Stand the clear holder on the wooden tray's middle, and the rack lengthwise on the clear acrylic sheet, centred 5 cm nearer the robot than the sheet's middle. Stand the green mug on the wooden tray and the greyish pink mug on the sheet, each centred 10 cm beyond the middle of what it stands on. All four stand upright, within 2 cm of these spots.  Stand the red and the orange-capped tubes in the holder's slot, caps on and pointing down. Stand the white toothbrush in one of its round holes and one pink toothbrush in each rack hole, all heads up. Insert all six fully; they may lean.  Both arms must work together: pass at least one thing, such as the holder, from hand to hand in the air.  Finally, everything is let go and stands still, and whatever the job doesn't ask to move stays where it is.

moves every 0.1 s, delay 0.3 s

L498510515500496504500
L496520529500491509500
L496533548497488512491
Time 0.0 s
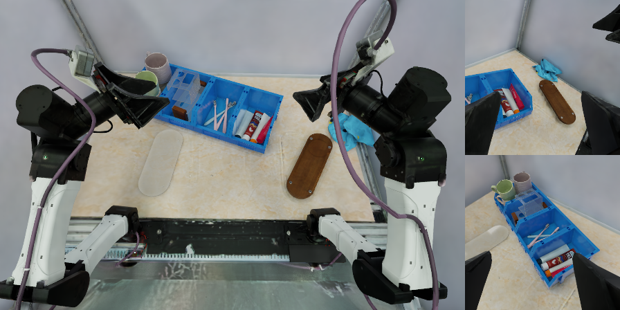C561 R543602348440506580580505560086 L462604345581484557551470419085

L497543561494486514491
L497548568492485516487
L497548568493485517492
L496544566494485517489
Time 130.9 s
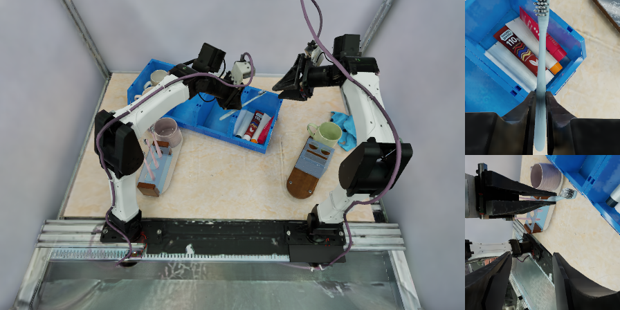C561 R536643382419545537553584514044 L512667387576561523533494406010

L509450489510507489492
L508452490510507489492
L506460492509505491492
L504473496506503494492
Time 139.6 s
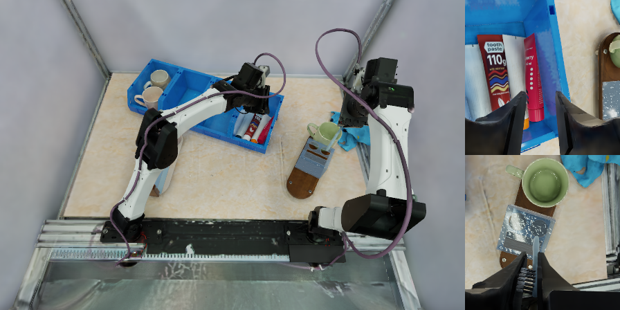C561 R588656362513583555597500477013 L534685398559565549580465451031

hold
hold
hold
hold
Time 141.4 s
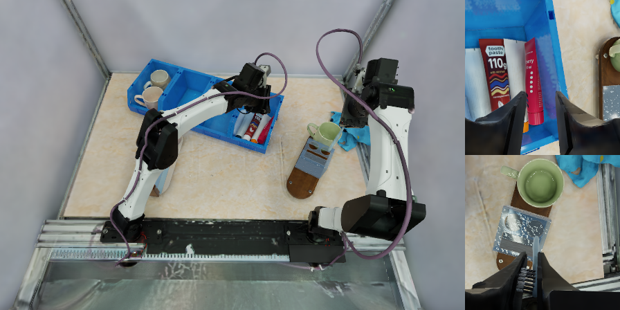C561 R589657362515582555597498477013 L535685399558563551580466451031

R509532516504500504490 L511539506498502503500
R509535513501500504490 L512524506
R507530511500500503490 L513509506503502497500
R506525511 L515501505504502496500
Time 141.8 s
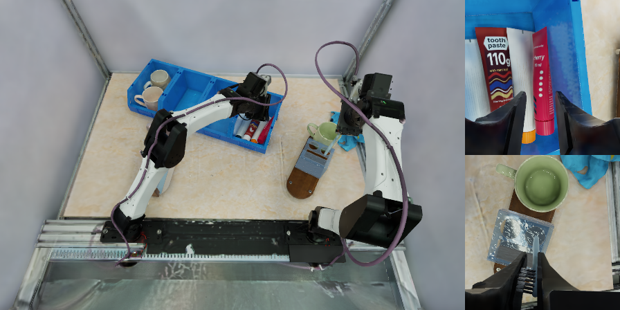C561 R590668363512582556597502476013 L536700399554570547582468453031

R503520508500499502490 L515504503504502496500
R501518505500499502490 L514512499502502498500
R501512504 L512517494
R500507503 L510520490
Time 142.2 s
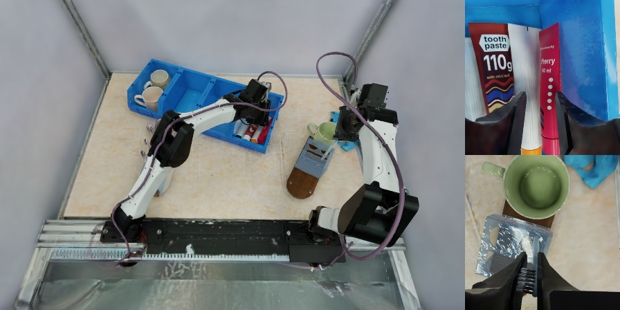C561 R592678364510583555597505475013 L537707400554571546582468453031

R501503504 L507526484
R501502504 L503530481497502503500
R501502503499500500516 L500526483496501504500
R501502502499500500516 L499523483496502505500
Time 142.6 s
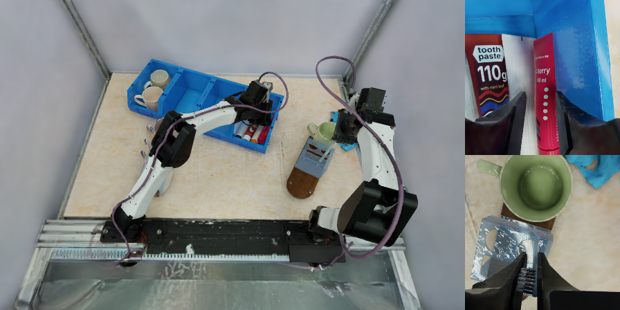C561 R592681364508583555597506475013 L540708401557567548581467451031

R501502502499500500515 L499522483495502505500
L499522483495502505500
R500499502 L499522482495502505500
R500498501 L499522482495502506500
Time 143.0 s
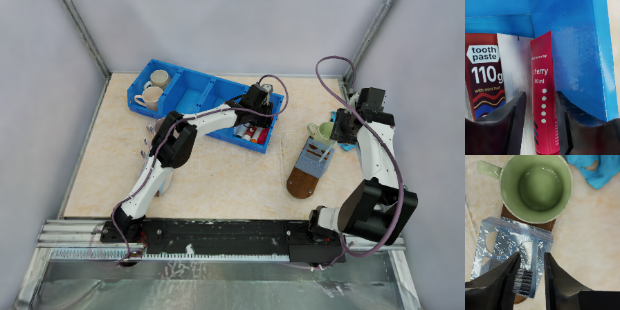C561 R592682364508583554597506476027 L541709401557565549581466451031

R500498501 L499522482495502506500
R500498501 L499522482495502506500
R500498501 L499522482495502505500
R497487487498499501500 L499521483495502505493
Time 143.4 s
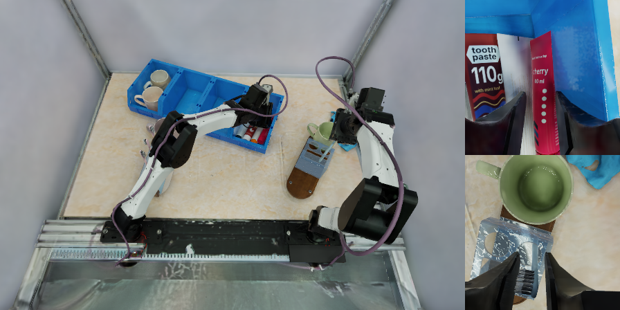C561 R592682365508584554597506476027 L541709401557565550581466451031

R494476473495499502500 L499521483495502505493
R495465473498499501500 L498521483495502506471
R497456476503500499500 L496522484494502506476
R498468483503500499500 L495522485494502506479
R497482487 L496522485494502506480
R497495490 L496522485494502506481
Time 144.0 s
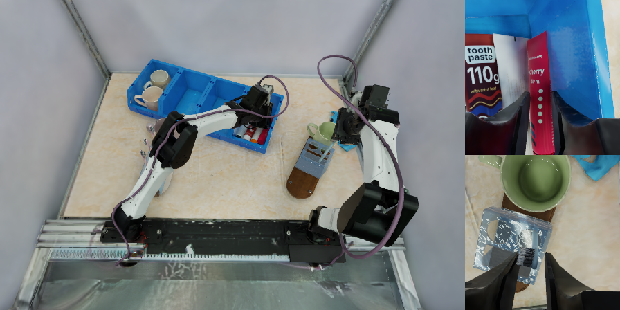C561 R592676361508584553597506476027 L541709400558565550580466451022

R498499492 L495522485494502506482
R498498494 L492516491493502507482
R499497495 L488510497492502509483
R499497496 L487503502492501509490
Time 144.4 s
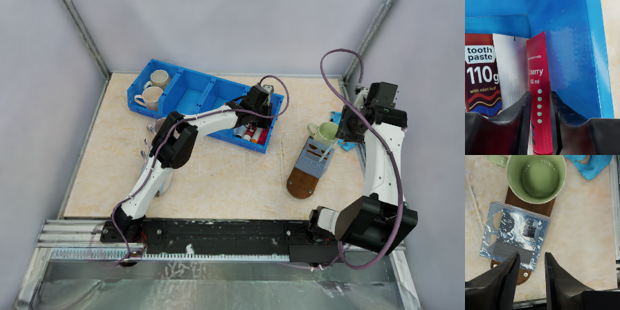C561 R592671359509583555597506476027 L541709400558565550580466451019

R499496498 L485496507493500508490
R499497499 L484481507495498505490
R499497500 L481466508497497503490
L481452512501496501490
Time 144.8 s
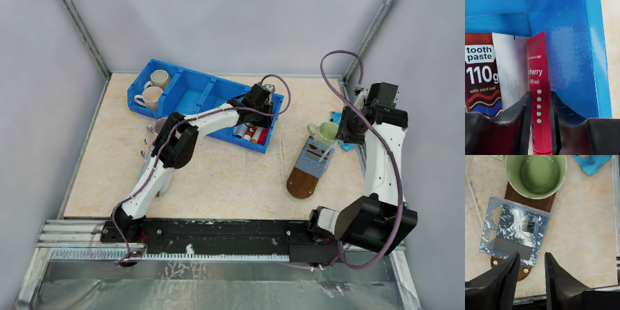C561 R591671357508584554597506476027 L542709400555568548581468451018

L483440518504494498490
R477491497496502512500 L492425523512495493490
R454485493491503525500 L501412526519495489490
R434475500487503535507 L498403512528499490490
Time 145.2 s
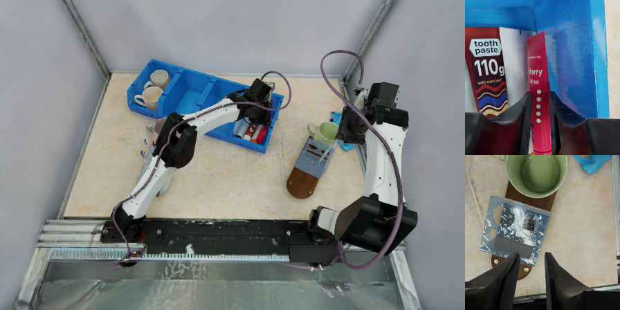C561 R591670357508584554597506476027 L539707400552573545583470454017

R422474506483501541507 L495389500535503491490
R417474510480500544510 L484386481541509497490
R416472511480500545506 L484383469545515500490
R417470512480500545509 L481396464546518504490
